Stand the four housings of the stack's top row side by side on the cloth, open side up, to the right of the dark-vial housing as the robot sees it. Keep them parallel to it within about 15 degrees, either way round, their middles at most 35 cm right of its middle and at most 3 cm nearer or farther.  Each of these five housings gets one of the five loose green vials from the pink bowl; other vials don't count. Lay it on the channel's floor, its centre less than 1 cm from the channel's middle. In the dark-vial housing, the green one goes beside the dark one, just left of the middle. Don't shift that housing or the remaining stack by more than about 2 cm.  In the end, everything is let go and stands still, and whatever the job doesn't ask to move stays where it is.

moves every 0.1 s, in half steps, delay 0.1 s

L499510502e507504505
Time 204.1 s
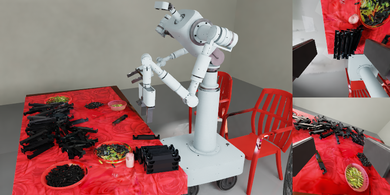C520 R469657798412535468457471586088e611597863 L503654593500600502467498594088e567634610

R504504501 L497536509499500504500e526516516
R502504501 L500570523497502508500e555532530
L507598534496504511500e582542544
L516614544495506513500e603546556
L526620552493506512500e615540565
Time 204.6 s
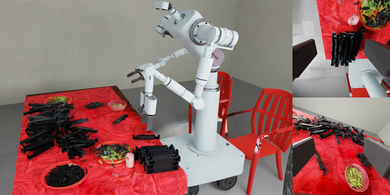C520 R469656798412535468457471586088e610597863 L503670597493600499469499595088e579640616

L535616557493508512500e622532568
L541604562495510513500e624522568
L544588561497508514500e617510564
L540570553496508511500e602502554
L534548542497506509500e576496542
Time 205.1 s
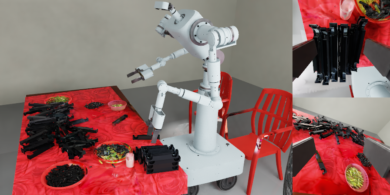C520 R469657798412535468457471586088e610597863 L511697612479598495477500597088e608646632

L522526527498504506500e546496525
L511510510e516498510
hold
L496498499
L496498499
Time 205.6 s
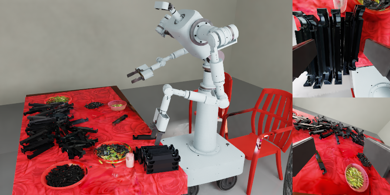C520 R469657798412535468457471586088e610597863 L516702617476597494480501598088e618646637

L496498499
hold
R502500501500500500460 L496504499500498500460
R500500500500500500460 L498510499502498501460
R500500500500500500460 L498510499502500501460
R500500500500500500464 L498506499500500500460
R500500500500500500475 L498506499500500500471
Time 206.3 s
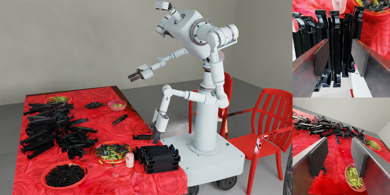C520 R469657798412535468457471586034e610597863 L514703617475597495479500598031e618646637

R500500500500500500491 L500508500500500500489
L500508500
L498506499e502500488
L500506500e503500486
L501504498
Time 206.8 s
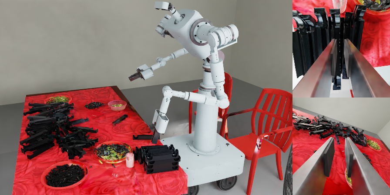C520 R469657798412535468457471586018e610597863 L514705617475597495479500598012e618645636

L500504500
L500504500
L500504500
L500506500
L500506500500498500500
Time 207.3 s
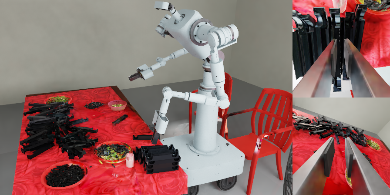C520 R469657798412535468457471586018e610597863 L514706617475597495479500598012e619645636

L500504500
L500504500
L500504500
L500506500
L500506500
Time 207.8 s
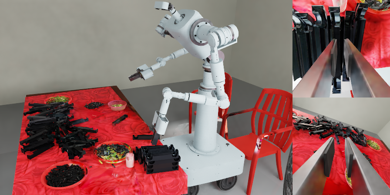C520 R469657798412535468457471586018e610597863 L514707617475597495479500598012e619645636

L500504500
hold
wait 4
L503506499
L504512499
L504516499
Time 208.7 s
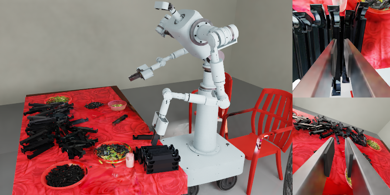C520 R469657798412535468457471586018e610597863 L514708617475597495479500598012e619645636

L502516501
L501516498
L500514500
L502514501
L502516501
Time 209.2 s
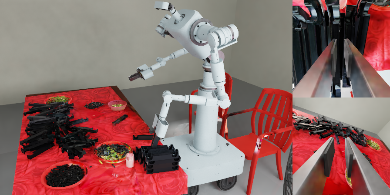C520 R469657798412535468457471586018e610597863 L514712617475597495479500598012e620645636

L502512501
L501508498
L501504498500500500495
L500502500500500500495
L500500500500500500495
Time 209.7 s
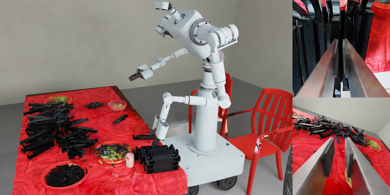C520 R469657798412535468457471586018e610597863 L514714617475597495479500598006e620645636

L500500500500500500495
hold
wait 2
L500488500500500500506
L500476500
L498470499
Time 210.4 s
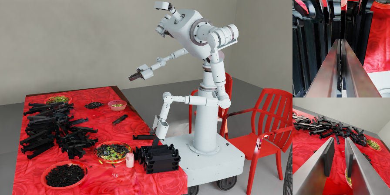C520 R469657798412535468457471586018e610597863 L515713617475597495478500598002e620645636

L498472499
L497472501
L500472500
L498470499
L498470499
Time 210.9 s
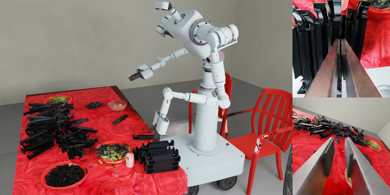C520 R469657798412535468457471586018e610597863 L515706616475597494478500598002e619645636

L497478501
L497482501
L500478500
L498486499
L498496499
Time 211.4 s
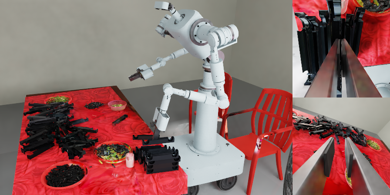C520 R469657798412535468457471586018e610597863 L515700616475597494478500598002e618646636

hold
hold
L493506514e492500504
L475522551503502499500e481502506
L456540599508504496500e462504510
L443552641508508495500e446504514
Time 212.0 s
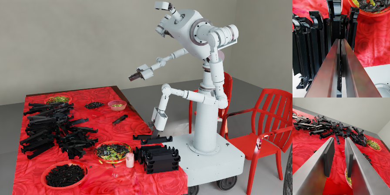C520 R469657798412535468457471586018e610597863 L512703624476597496479499598002e615646637

L438556673508510496500e436502519
L441556693505512498500e431500522
L453554700503516499500e425498524
L467548692497518501500e425494526
L481542672495516502500e428490527
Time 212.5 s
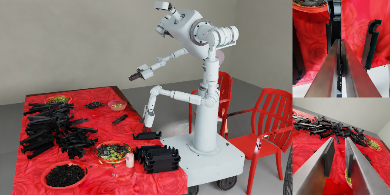C520 R469657798412535468457471586018e610597863 L498719671479598503488495599002e599646642

L488536645492514504500e434488525
L494530611492512505500e445488523
L496522577494510506500e460490515
L498512542497506503500e476494508
L499504515e490498505
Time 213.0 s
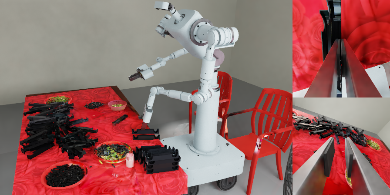C520 R469657798412535468457471586018e610597863 L496727701475597500499500600002e585644647

L499498504
hold
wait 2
L504510501
L508518503497500501500
L508520501e520502522
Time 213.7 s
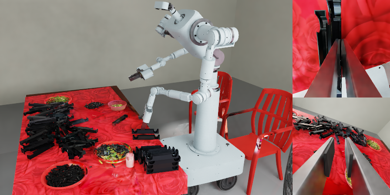C520 R469657798412535468457471586018e610597863 L496728702475597499499500600002e584643648

L506522500e522502523
L504522499
L502522494
L501514496
L501512496
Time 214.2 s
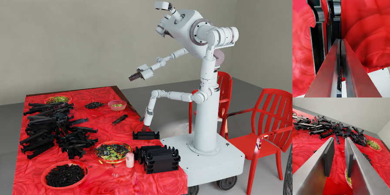C520 R469657798412535468457471586018e610597863 L498733702475597499500501600002e587644651

L499516496e509500510
L499514496e509500512
L502510501
L500506500
L502504501500500500514
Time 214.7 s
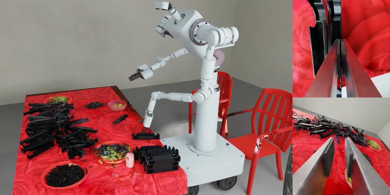C520 R469657798412535468457471586018e610597863 L497736701474597499500501600002e587643652

L502502501500500500510
hold
hold
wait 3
L500490500
L500480500
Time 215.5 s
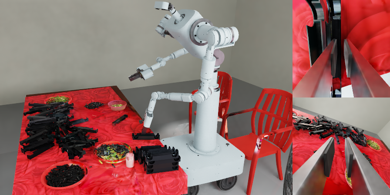C520 R469657798412535468457471586018e610597863 L497736702474597499499501600012e587643652

L499476502
L499476502
L500476500
L500476500
L500486500
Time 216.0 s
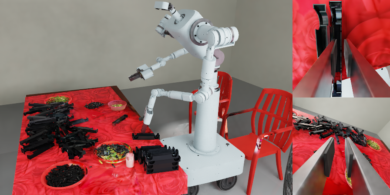C520 R469657798412535468457471586018e610597863 L497730701474597499499501600012e588644652

hold
hold
hold
L499498491500498500500e503500499
L493490466503496497500e512502496
L489480430506494496500e524504492
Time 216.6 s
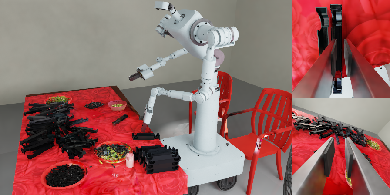C520 R469657798412535468457471586018e610597863 L497728700475597499499500600012e590644652

L489472390508488495500e536506489
L495464356508484495500e545506488
L504458323505484498500e549506488
L521454299504484499500e555504488
L543450288502484501500e557502489
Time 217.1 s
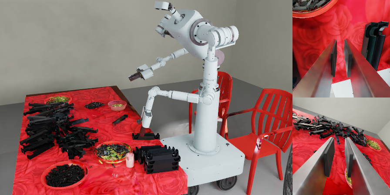C520 R469657798412535468457471586018e610597863 L496719664478597503489495599012e599645649

L559446290497484503500e555500490
L570446306492486504500e551498493
L574448337492490504500e542498496
L562456380492494504500e532498499
L538474429495496502500e520498499
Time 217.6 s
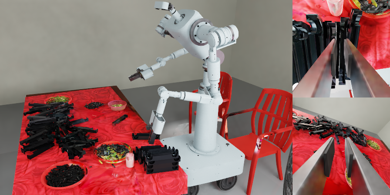C520 R469657798412535468457471586018e610597863 L511705616475597496479499598012e611645647

L516492474e507500498
L504498495
hold
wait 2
L501508498
L503516497
